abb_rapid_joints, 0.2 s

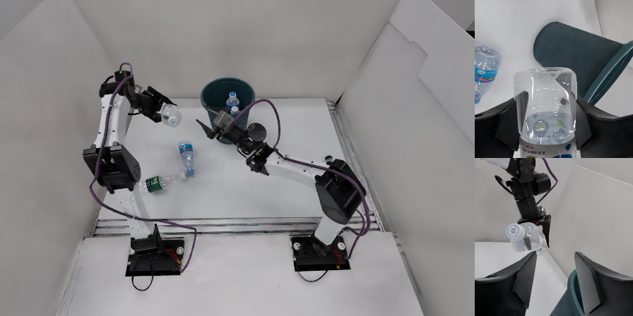R joints 44 102 69 54 -16 -24, 365 107 350, 44 83 34, 68 -56 48, 48. L joints 8 122 126 -63 31 -51, 497 267 232, 51 -44 -74, 57 -47 67, 56. Camera -109 10 854, 52 -2 -86, -2 -100 1
T_ROB_R: MoveAbsJ [44.4,101.7,68.6,53.5,-15.7,-24.4], vmax, fine, tool0;
T_ROB_R: g_MoveTo 48.2;
T_ROB_L: MoveAbsJ [7.6,121.6,125.6,-62.8,30.8,-50.8], vmax, fine, tool0;
T_ROB_L: g_MoveTo 56.2;

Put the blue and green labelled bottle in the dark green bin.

T_ROB_R: MoveAbsJ [45.3,106.4,66.5,63.2,-24.9,-29.9], vmax, fine, tool0;
T_ROB_R: g_MoveTo 47.8;
T_ROB_L: MoveAbsJ [8.1,117.4,122.8,-64.2,33.8,-59.3], vmax, fine, tool0;
T_ROB_L: g_MoveTo 49.8;
